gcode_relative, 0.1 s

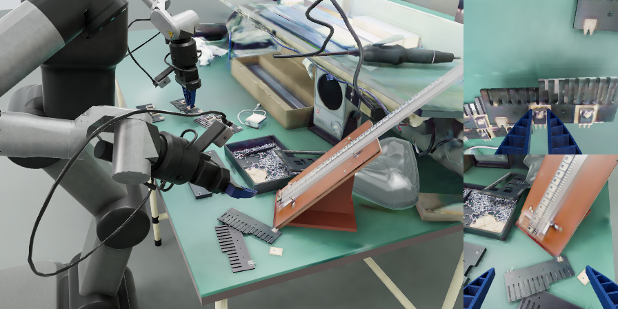R 247 -313 151, 78 23 -58, 28 -96 0, 102. L 313 314 61, 7 1 -100, -21 98 -1, 16. Camera -38 -1056 705, 29 80 -52, 94 -35 0

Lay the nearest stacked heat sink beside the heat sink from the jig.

T2 G91 G1 X-9.6 Y25.3 Z-4.1 A-0.1 B1.2 C-1.9 S0.0
